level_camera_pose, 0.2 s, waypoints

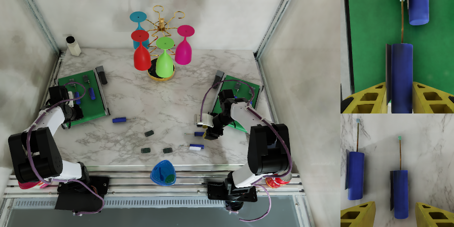R 183 889 415, -43 90 0, 2 1 100, 40. L -410 887 489, -12 89 44, 94 -3 33, 22. Camera 946, 3 87 49, 100 -3 0
R546722354457590500502501600040 L397722372488589544594497533022

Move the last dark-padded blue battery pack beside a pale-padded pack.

L394724374482588545593500536000
